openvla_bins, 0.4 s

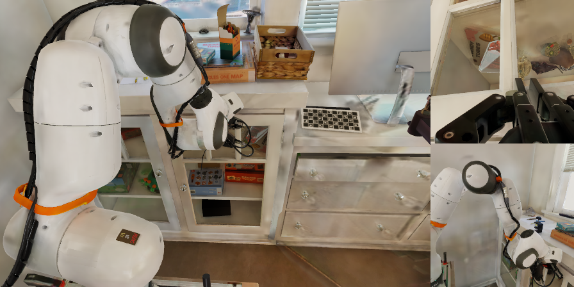R 65 -69 1032, 31 17 93, -92 -20 34, 13. Camera 853, -7 -76 -64

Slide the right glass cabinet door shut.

134 128 146 126 130 129 212
